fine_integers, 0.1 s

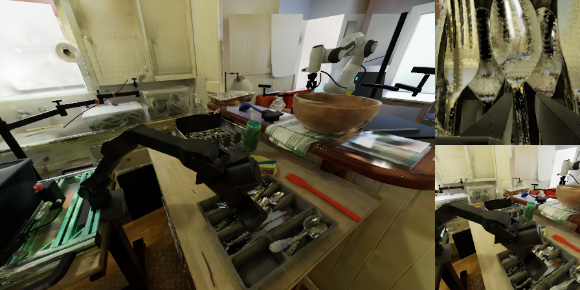R 425 -384 38, 53 -9 -85, -6 -100 7, 15. Camera 194 -638 430, 43 79 -45, 87 -49 -4
42460,-38399,3752,29393,-559,8393,1496

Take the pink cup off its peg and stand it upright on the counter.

42489,-38428,3835,29372,-542,8421,1556
